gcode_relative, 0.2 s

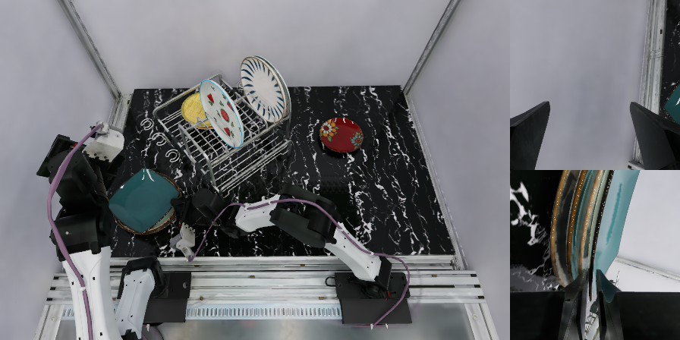R 237 272 58, 17 90 -39, 5 39 92, 5. L 210 429 361, 84 47 -26, 14 -66 -74, 86. Camera -169 11 963, 50 1 -86, 0 -100 -1

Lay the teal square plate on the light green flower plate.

T1 G91 G1 X0.3 Y0.7 Z0.9 A0.3 B0.1 C-0.1 S0.0
T2 G91 G1 X0.0 Y0.0 Z0.0 A0.0 B0.0 C0.0 S86.6
